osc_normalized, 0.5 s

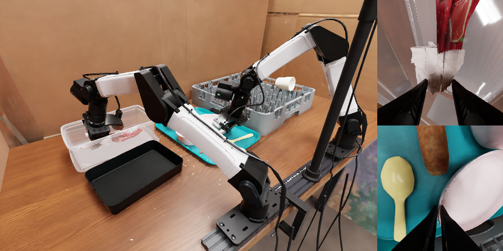R 336 14 28, 28 3 -96, 95 14 28, 4. L 554 505 58, 39 18 -90, -91 -2 -40, 45. Camera -173 564 475, 72 -49 -50, -57 -82 -1

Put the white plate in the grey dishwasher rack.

[-0.019, -0.006, 0.383, -0.012, 0.026, 0.002, 1.00, -0.030, -0.017, 0.480, 0.062, -0.148, 0.000, 0.01]
